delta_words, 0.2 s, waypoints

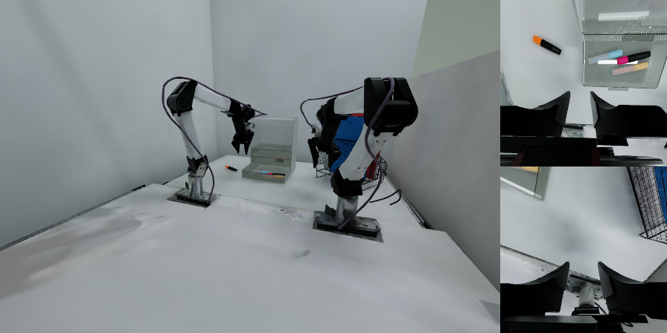R 309 246 839, -3 89 46, 100 0 6, 59. L -39 239 1076, 16 82 54, 93 5 -36, 41. Camera 399, 0 29 96, 100 0 0

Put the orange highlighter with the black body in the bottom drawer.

R right 0 open 1 L left 30 down 11 away 17 tipnear 1 ccw 16 tipright 3 open 1
